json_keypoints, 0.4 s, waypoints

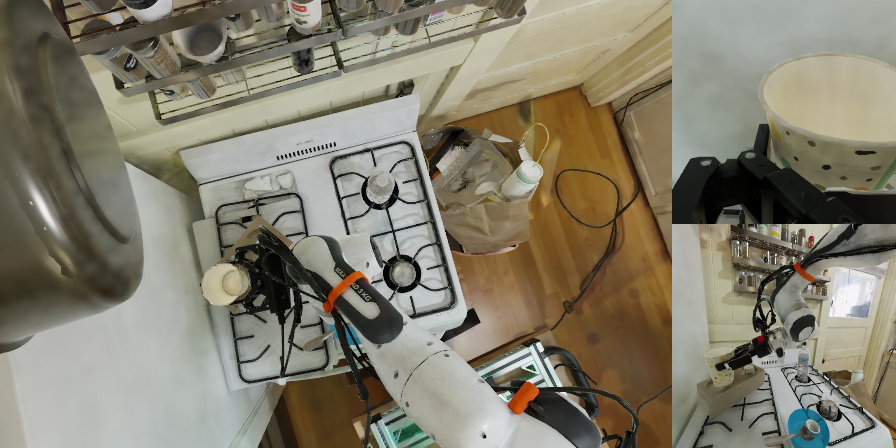R 555 398 226, 21 91 -35, 97 -23 -1, 78. Camera 474 177 1232, 10 -5 -99, -42 -91 0
{"arm": {"points": [529.6, 288.0, 268.0, 507.3, 408.8, 226.5, 602.8, 386.3, 225.6]}}

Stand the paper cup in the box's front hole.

{"arm": {"points": [529.8, 287.2, 209.6, 507.2, 408.1, 168.7, 602.6, 386.3, 168.7]}}
